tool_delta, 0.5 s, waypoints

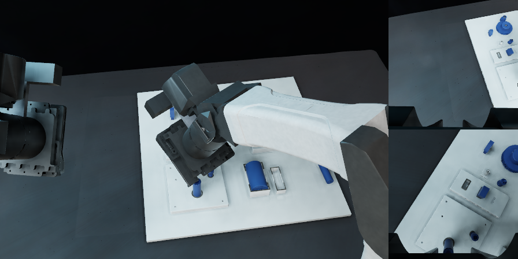R 0 639 437, -26 89 38, 78 -4 62, 48. L -232 530 378, 7 79 61, 99 0 -11, 30. Camera 708, -1 76 65, 100 2 0

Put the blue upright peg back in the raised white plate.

R487491520505495499501 L499500500501500500499
